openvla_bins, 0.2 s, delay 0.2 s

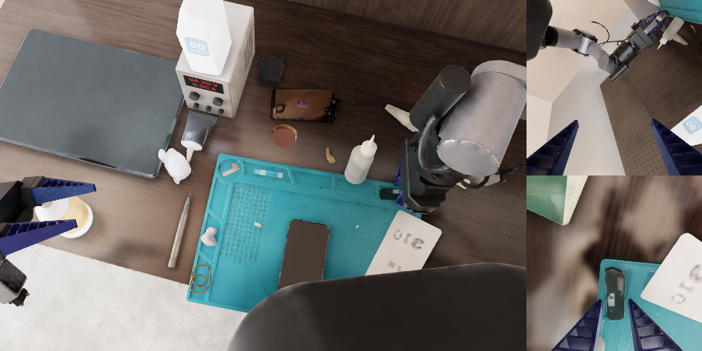R 229 28 792, 0 33 94, -4 94 -33, 30. L -216 36 553, 99 -10 3, -7 -44 89, 82. Camera 777, 0 -33 -94

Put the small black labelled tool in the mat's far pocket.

128 129 130 128 128 128 75 128 128 128 128 128 128 203
